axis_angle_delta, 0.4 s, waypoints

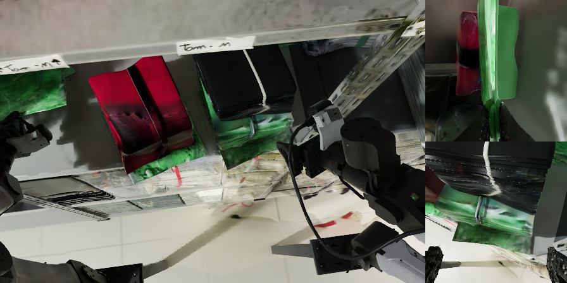R 249 -174 195, 67 37 -65, 40 -91 -11, 94. L 413 468 112, 94 -5 -33, -33 -13 -93, 10. Camera 54 33 824, 31 -4 -95, -13 -99 0

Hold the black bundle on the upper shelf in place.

right position: 0.0 0.0 0.0; rotation: -0.44 0.90 -0.02 0.1
left position: -6.7 -2.2 -5.6; rotation: 0.48 -0.24 -0.85 3.9; gripper: 0.0
